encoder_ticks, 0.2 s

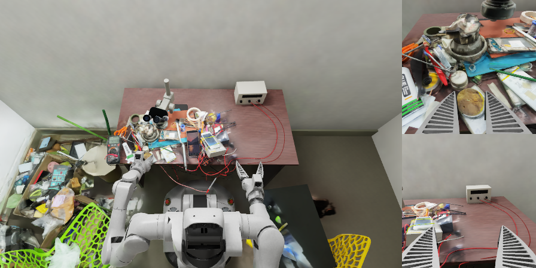R joints -143 5 8 -167 6 -25 6, 361 -262 197, 94 -1 -35, -2 -100 -2, 119. L joints 97 28 -20 -136 -41 65 7, 476 333 26, 72 -6 -70, -8 -100 0, 52. Camera -105 27 1388, 48 -2 -88, 0 -100 2
425,2106,2144,146,2114,1762,2117,119,3153,2370,1822,505,1576,2786,2126,52

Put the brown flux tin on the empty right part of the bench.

425,2106,2144,146,2114,1762,2117,119,3156,2373,1822,506,1576,2782,2124,40
